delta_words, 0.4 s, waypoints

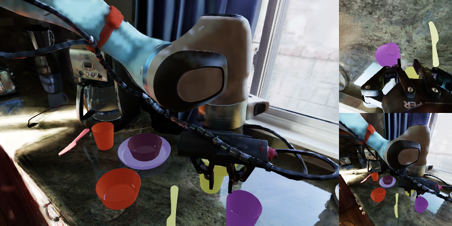R 120 359 337, 11 99 -2, -93 11 35, 37. Camera 481, 1 47 88, 100 -1 0

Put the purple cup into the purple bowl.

R right 15 down 6 near 6 tipnear 2 ccw 1 close 1
